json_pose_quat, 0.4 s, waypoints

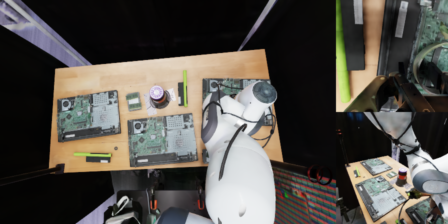R 588 -163 47, -1 -1 -100, 97 24 -1, 40. Camera 424 58 861, 16 10 -98, 13 -99 -8
{"arm": {"position": [0.588, -0.163, 0.047], "rotation": [0.001, -0.618, -0.786, 0.004], "gripper": 0.040}}

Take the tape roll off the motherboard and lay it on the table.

{"arm": {"position": [0.590, -0.164, 0.047], "rotation": [0.000, -0.614, -0.790, 0.002]}}
